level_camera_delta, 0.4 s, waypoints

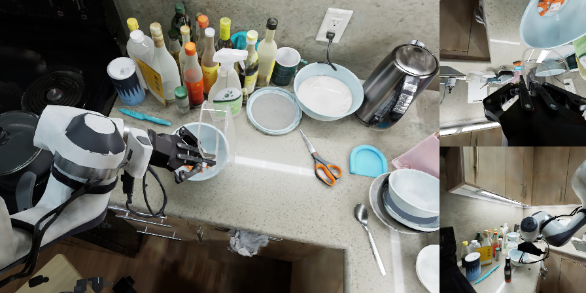R -19 607 270, 81 58 7, -5 -4 100, 7. Camera 805, 1 89 45, 100 -1 0

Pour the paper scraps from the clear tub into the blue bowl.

R519496496507513543493
